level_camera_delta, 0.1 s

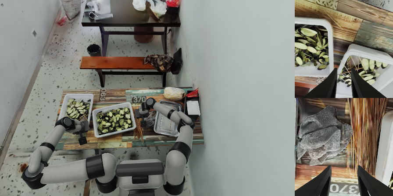R -28 1201 538, 0 100 8, -99 1 -14, 38. L -413 1083 386, -5 98 18, -95 0 -31, 20. Camera 1310, 1 86 51, 100 -1 0

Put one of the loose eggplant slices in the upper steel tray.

R439497484494490500501 L500500500
